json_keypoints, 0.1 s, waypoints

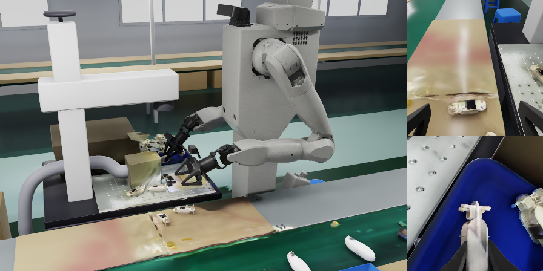R 365 -260 24, 69 4 -73, 40 -86 33, 20. L 443 232 136, 93 -2 -36, -3 -100 -1, 89. Camera 898 1690 870, -33 -88 -34, -94 35 0
{"right": {"points": [283.2, -264.2, 111.7, 357.5, -242.5, 17.9, 373.4, -276.6, 31.0]}, "left": {"points": [331.1, 235.1, 178.3, 441.7, 177.7, 135.2, 444.7, 286.8, 135.9]}}

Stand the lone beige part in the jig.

{"right": {"points": [285.7, -256.3, 167.2, 356.4, -222.1, 74.7, 376.0, -249.0, 86.6]}, "left": {"points": [331.1, 235.7, 178.3, 441.8, 178.5, 135.2, 444.7, 287.6, 136.0]}}
